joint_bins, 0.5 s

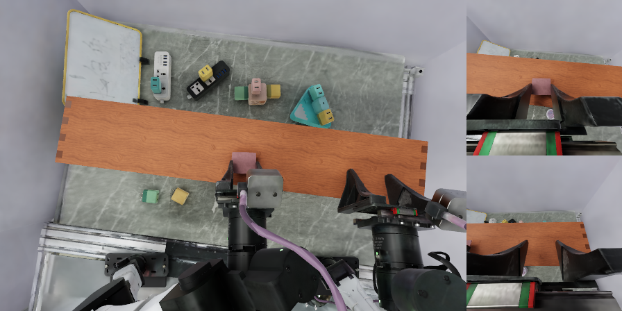R joints 30 65 91 -48 32 13, 296 -234 421, 95 -8 -31, -9 -100 -2, 66. L joints -64 109 134 -64 -58 -33, 310 -15 402, 94 1 -34, 0 -100 -2, 44. Camera 298 8 853, 7 -1 -100, 2 -100 1

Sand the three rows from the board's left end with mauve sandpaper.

127 128 128 128 127 128 184 128 123 116 130 129 128 183
